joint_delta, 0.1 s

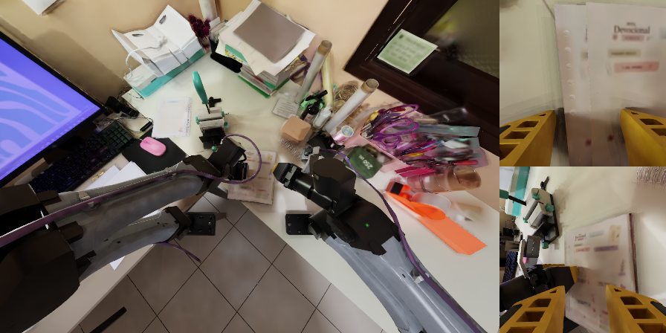R joints 30 25 18 -31 -8 55, 177 -100 119, 60 51 -62, -10 -71 -69, 32. L joints -42 80 31 -18 -3 -33, 209 54 20, 33 -23 -92, -17 -97 18, 55. Camera 51 -2 561, 29 0 -96, 0 -100 0

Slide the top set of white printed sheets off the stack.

R500500500500500500499 L503498500477500504499
